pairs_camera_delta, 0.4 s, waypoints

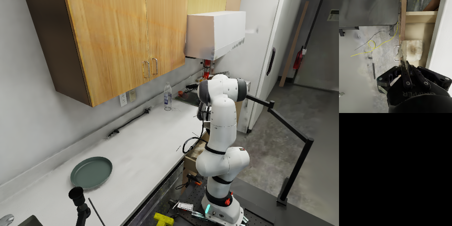R 332 198 1448, 1 86 51, -82 -29 49, 9. Camera 1145, 0 -86 -51

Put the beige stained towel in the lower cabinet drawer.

position x=-26 y=+42 z=+61 rotation rx=-0.1 ry=+0.2 rz=+0.5 grip=-9
